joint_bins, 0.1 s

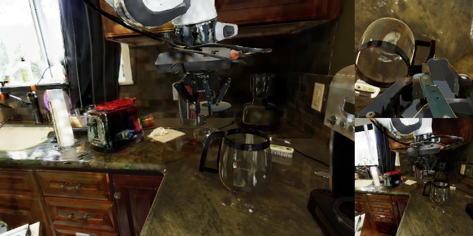R joints 16 -12 -23 -127 8 130 -50, -37 -550 248, 17 -24 -96, 79 61 -1, 27. Camera -407 -235 371, 82 -51 -28, -54 -84 -6

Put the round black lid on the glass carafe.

126 138 124 137 135 126 119 1
